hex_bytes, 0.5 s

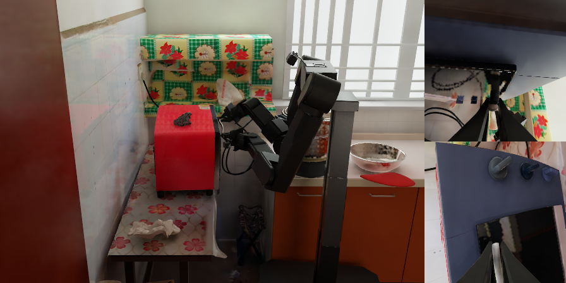R 44 662 2147, -76 52 39, 51 85 -13, 11. L 56 671 1919, -76 2 65, -4 -100 -1, 11. Camera 949, 0 34 94, 100 0 0

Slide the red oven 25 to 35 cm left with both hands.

7A07EF7E282A8157FBFFF8578097C87FA81A7F4FFF
